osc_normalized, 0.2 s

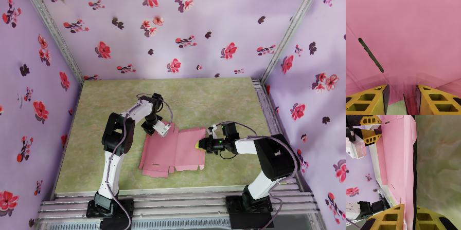R 267 -98 57, 13 88 -46, -7 -46 -89, 2. L 387 125 16, -4 -4 -100, -81 59 1, 29. Camera -150 43 986, 55 -2 -84, -3 -100 1

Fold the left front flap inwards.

[0.000, 0.000, 0.000, 0.000, 0.000, 0.000, 1.00, 0.013, -0.005, -0.001, -0.002, 0.001, 0.180, 0.35]
